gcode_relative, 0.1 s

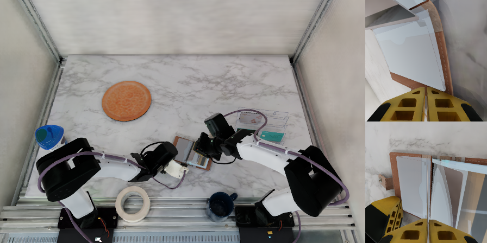R 234 -75 55, 23 50 -83, -26 -79 -55, 0. L 239 25 13, 60 -33 -73, -57 46 -68, 0. Camera -164 -6 944, 51 -2 -86, -1 -100 1

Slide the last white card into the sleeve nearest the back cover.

T1 G91 G1 X0.3 Y0.5 Z0.3 A0.0 B0.0 C0.0 S0.0
